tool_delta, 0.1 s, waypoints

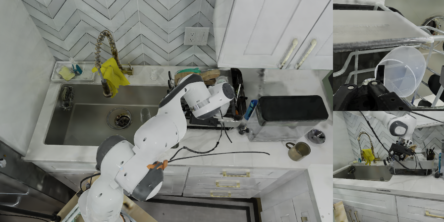R 86 1062 619, -45 86 23, -89 -44 -12, 65. Camera 1178, 0 86 51, 100 0 0

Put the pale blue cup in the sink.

R497487525502503497501
